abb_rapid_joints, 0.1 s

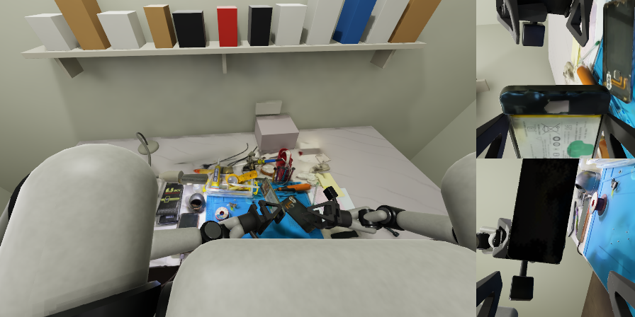R joints -17 66 -56 -82 83 23 -77, 335 -181 124, 16 99 0, 19 -3 -98, 80. L joints -15 49 -75 -109 -75 4 17, 326 -62 145, 42 -88 -21, -5 20 -98, 71. Torso joints 658. Base. Camera 63 59 683, 69 0 -72, 0 -100 0
T_ROB_R: MoveAbsJ [-16.7,65.6,-56.1,-82.0,83.5,23.3,-77.2], vmax, fine, tool0;
T_ROB_R: g_MoveTo 79.7;
T_ROB_L: MoveAbsJ [-14.7,48.9,-75.0,-109.4,-75.0,4.5,17.2], vmax, fine, tool0;
T_ROB_L: g_MoveTo 71.3;
Set_torso [657.9];
Set_base [0.0,0.0,0.0];

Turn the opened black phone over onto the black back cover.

T_ROB_R: MoveAbsJ [-15.1,65.1,-56.7,-83.1,90.5,25.7,-75.5], vmax, fine, tool0;
T_ROB_R: g_MoveTo 86.0;
T_ROB_L: MoveAbsJ [-14.4,49.3,-75.2,-109.5,-75.0,4.5,17.2], vmax, fine, tool0;
T_ROB_L: g_MoveTo 61.1;
